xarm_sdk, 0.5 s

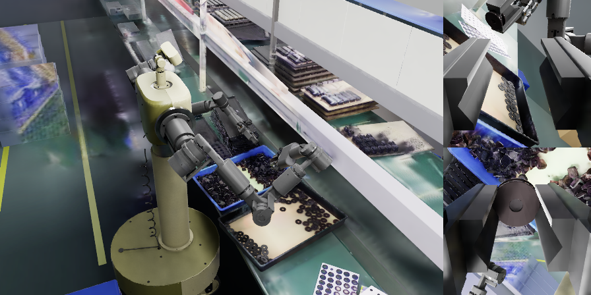R 415 -276 216, 3 73 -68, -63 -51 -58, 22. L 392 -93 228, 0 -100 0, -71 0 71, 30. Camera -334 -1516 1267, 31 77 -56, 93 -37 0
right.set_servo_cartesian([414.8, -276.5, 216.0, -139.4, 26.2, -30.0])
right.set_gripper_position(246)
left.set_servo_cartesian([391.6, -93.4, 228.0, 90.1, -45.0, -0.2])
left.set_gripper_position(327)

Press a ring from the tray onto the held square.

right.set_servo_cartesian([392.4, -154.2, 227.9, -93.7, 44.1, -2.5])
right.set_gripper_position(195)
left.set_servo_cartesian([391.7, -93.3, 228.0, 90.1, -45.1, -0.2])
left.set_gripper_position(350)
